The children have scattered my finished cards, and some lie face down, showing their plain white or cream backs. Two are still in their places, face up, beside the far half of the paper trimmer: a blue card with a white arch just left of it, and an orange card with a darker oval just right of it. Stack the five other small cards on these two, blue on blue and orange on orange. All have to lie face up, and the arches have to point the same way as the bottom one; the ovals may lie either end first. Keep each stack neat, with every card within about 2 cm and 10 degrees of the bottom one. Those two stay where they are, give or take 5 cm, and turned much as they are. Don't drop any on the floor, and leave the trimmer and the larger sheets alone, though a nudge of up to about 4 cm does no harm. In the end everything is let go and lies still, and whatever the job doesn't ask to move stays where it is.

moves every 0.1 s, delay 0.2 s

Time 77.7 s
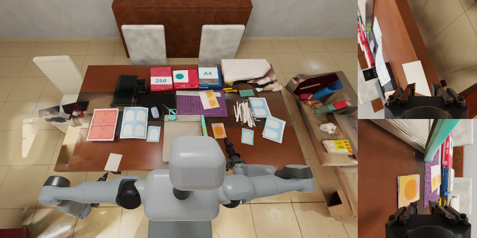C561 R588831394489543590494410543026e642724295 L367846331519552583465583456036e362720280

L496502490502497495500
L495502492501498496500
L496502493501498495500
L497503492501498495500
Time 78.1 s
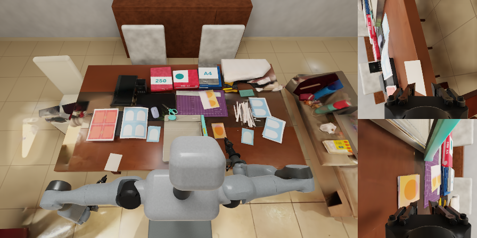C561 R588831394489543590494410543026e642724295 L366846327520547586477588458036e362725277

L498503493501498496500
L498503493501498496500
L499502493501498496500
L498502493501499496500
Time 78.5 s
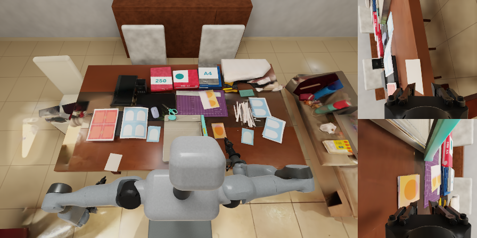C561 R588831394489543590494410543026e642724295 L365847324520544588484590459036e363728274

L498502495501499497500
L498501497
hold
hold
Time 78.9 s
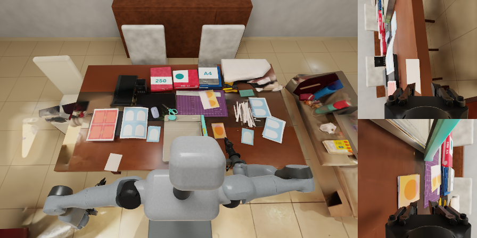C561 R588831394489543590494410543026e642724295 L364848322521541589489591460036e363730272

hold
L503488516495500503464
L508475532491501507464
L512472540492502506475
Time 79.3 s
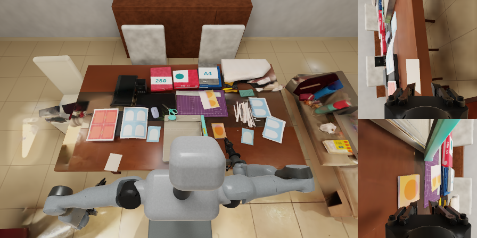C561 R588831394489543590494410543026e642724295 L364848322521541589489591460036e363730272

L516482534492501504495
L512486530493501504500
L510486535494501504500
L510490536493501504500
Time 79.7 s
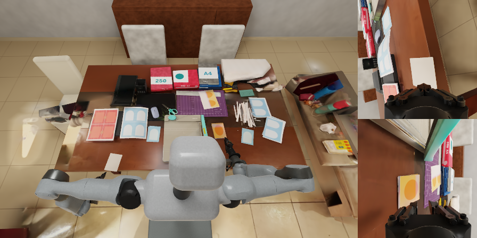C561 R588831394489543590494410543026e642724295 L366840334517554582479583449000e362712286

L510490536494502504500
L509493537494502504500
L508497537494501504500
L508497538495502504500
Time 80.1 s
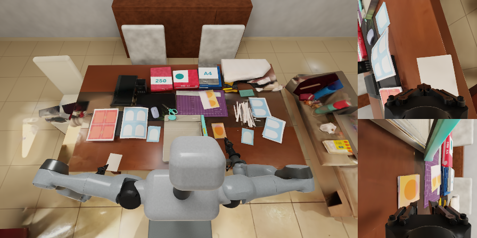C561 R588831394489543590494410543026e642724295 L369836347514563576472576442000e364701294

L508502536494502504500e503494509
L507507537493502505500e501500507
L507508535494502504500
L506513532494503504500
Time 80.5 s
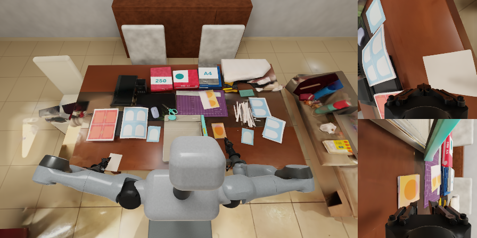C561 R588831394489543590494410543026e642724295 L372838363510573568466566434000e366697298

L504518528494502504500
L503516526495501504500
L502510519497501502500
L500510509
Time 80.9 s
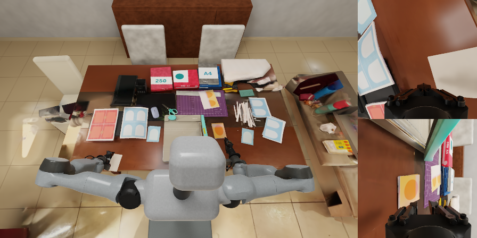C561 R588831394489543590494410543026e642724295 L374844373508579561460558429000e365701297

L498513501
L499514497
L499507500
L499505501
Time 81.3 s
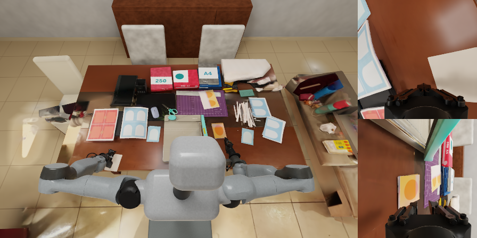C561 R588831394489543590494410543026e642724295 L375850377507581558458555428000e363711291

L499506501
L499506500
L500505500
L500505501
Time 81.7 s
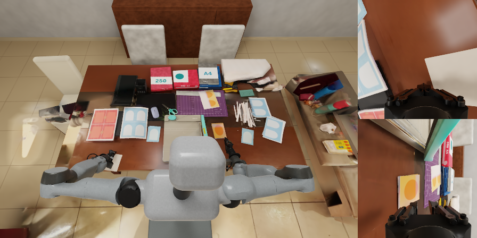C561 R588831394489543590494410543026e642724295 L374852377507581558458556428000e362715289

L500504501
L499504501
L499504501
L499503500
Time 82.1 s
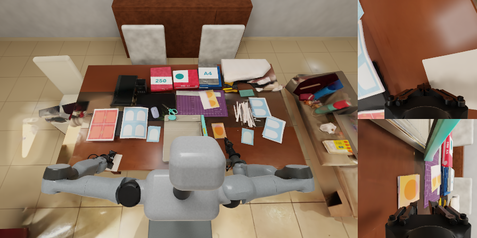C561 R588831394489543590494410543026e642724295 L375854377507581559458556428000e363715293

L499503497
L499503496
L499503496
L499503496
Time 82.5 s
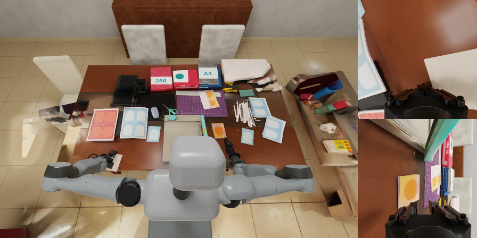C561 R588831394489543590494410543026e642724295 L375854378507580560458557429000e363715294

L499503496
L499503496
L499503496
L499503496
L499503496
L499503496
L499503496
L499503496
L499503493493500501500
L498503489487500502500
L498502483490500502500
L498502479496500501500
L499502474
L499502469
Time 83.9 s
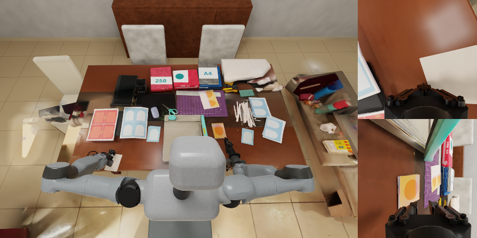C561 R588831394489543590494410543026e642724295 L373854375505586551457547423000e363712293

L500502475
L500502482
L501495492
L501488496
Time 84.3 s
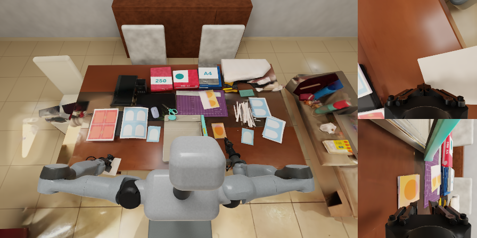C561 R588831394489543590494410543026e642724295 L372854366505586551457548423000e363709291

L500484488506499497514
L498484474512497494512
L496494467507497495510
L496496470507498495526
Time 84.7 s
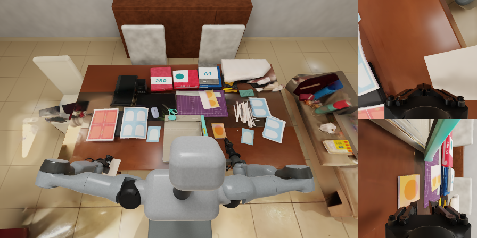C561 R588831394489543590494410543026e642724295 L372849365506583555458552425001e364703296

L496495471511498494525
L493501467508497495517
L493502468509497495500
L492499468512497494500
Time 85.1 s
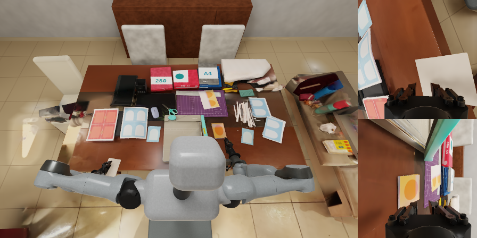C561 R588831394489543590494410543026e642724295 L370846351512573567467567433034e364704294

L493504466508498495500
L493504468507498495500
L493501472510498494500
L494504469508498495500
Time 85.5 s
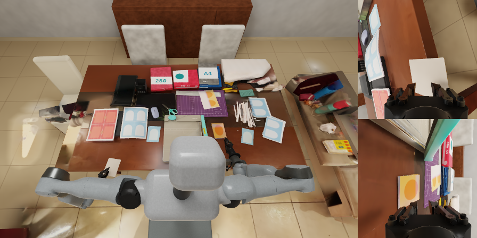C561 R588831394489543590494410543026e642724295 L368846339515561578476579443035e362712287

L494503482504499498500
L496503487504500498500
L497502488505500497500
L497505485504499497500
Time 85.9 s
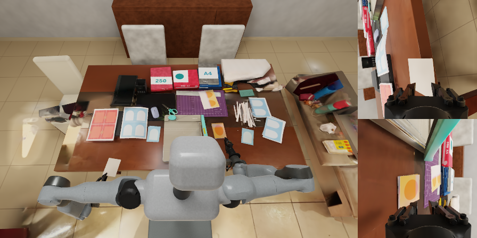C561 R588831394489543590494410543026e642724295 L366846330517553583482585450035e362719281

L496503489503500498500
L498503491503500498500
L498502493
L498502493502500499500
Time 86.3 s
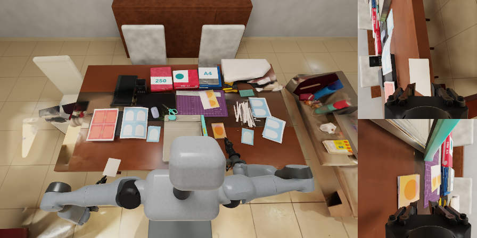C561 R588831394489543590494410543026e642724295 L365847325519546587487589456035e362725275

L498501494
L499502494502500499500
L499501495502500498500
L499502496
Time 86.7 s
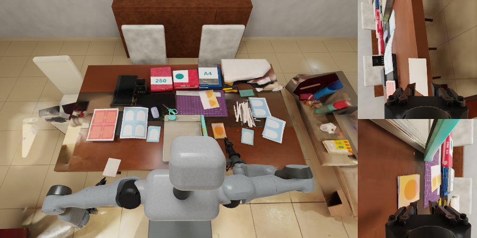C561 R588831394489543590494410543026e642724295 L364848323520543588488590458035e363728272

hold
hold
hold
hold
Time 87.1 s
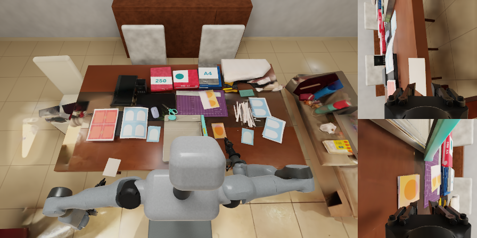C561 R588831394489543590494410543026e642724295 L364848321520542589490591460035e363730270

L503508509
L505516516
L505513524
L504507527
L503502523
L504500516
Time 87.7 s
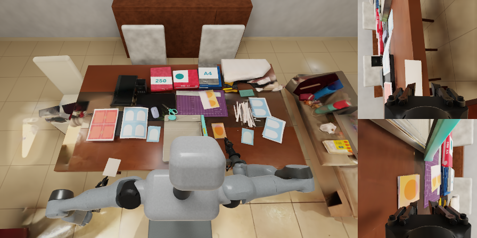C561 R588831394489543590494410543026e642724295 L366853326521542588490591459035e364733269

L503498507500500500474
L502496503501500500474
L500490501500499500472
L500485501500499500487
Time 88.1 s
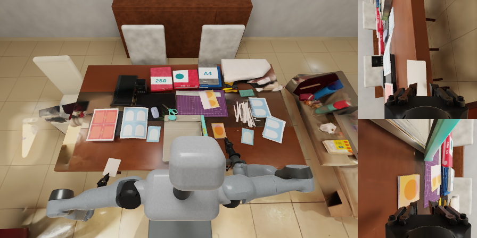C561 R588831394489543590494410543026e642724295 L367853333520541589490591460021e364733270

L501473503
L502466502
L502464507
L504467511
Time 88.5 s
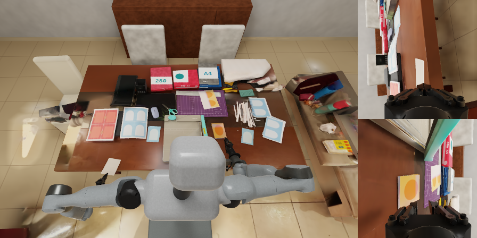C561 R588831394489543590494410543026e642724295 L366845334519540589490591461001e363726275

L503471520
L502476525
L502487516
L502495507e501495510
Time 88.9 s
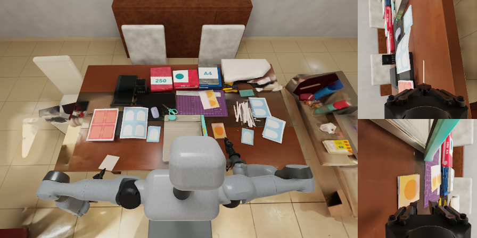C561 R588831394489543590494410543026e642724295 L366833339520541589490591461001e362714285

Le500500506
hold
hold
hold
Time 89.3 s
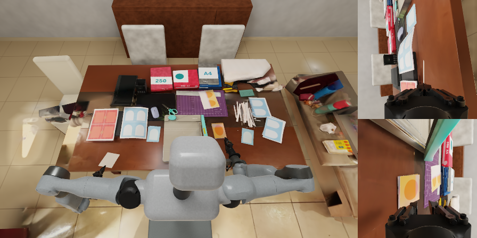C561 R588831394489543590494410543026e642724295 L367830343520541589490591460001e362711290

hold
hold
hold
hold
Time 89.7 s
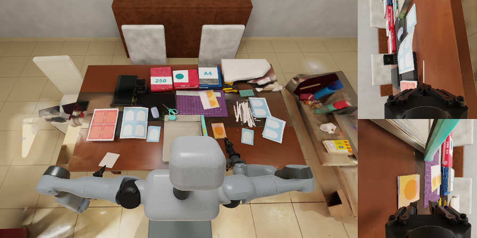C561 R588831394489543590494410543026e642724295 L367830343520541589490591460001e362711290

R497494499498498505518 L513493504502505502500
R494487498497496509518 L526487509504510504500
R499481500497497510513 L532485511505512503500
R499481500497497510500 L532485511505512503500
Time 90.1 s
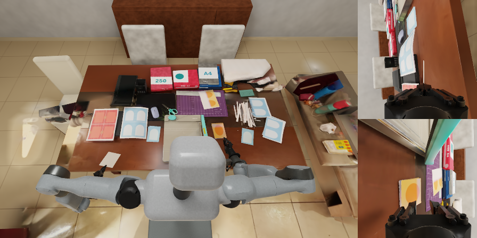C561 R585830393484545588498411545036e642723293 L370828344523540589486592462001e363710291

R498480500497497509500 L532485512506511503500
R498481500496497509500 L532485513506511503500
R497480501496497510500 L532486512506511503500
R498480502496497510500 L532486513507511503500e500496495
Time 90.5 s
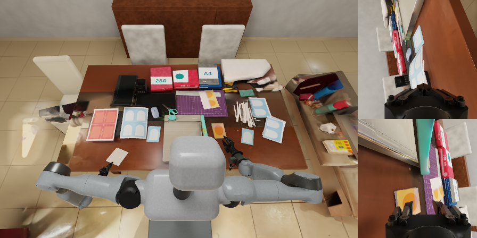C561 R583825392473546584507413550043e643719284 L382822348534536587477593471001e363708293

R498481501496497509500 L532487512507510503500e499498493
R498481501495497508500 L531488511507510503500
R497482501495497509500 L533488511507511503500
R497481502496497509500 L532487513508510503500
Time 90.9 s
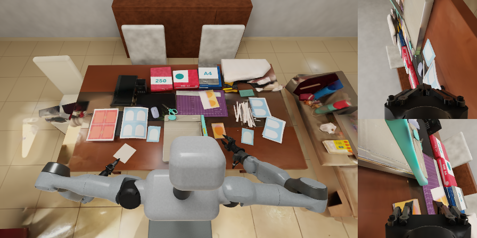C561 R579818391461547579516419556043e643716275 L395817352546529584469594484001e363706293

R497483501494497508500 L532488513508510502500
R496482501494497508500 L533488512508510502500
R495480503495497508500 L531488512508509502500
R496483502494497508500 L532488512509509502500
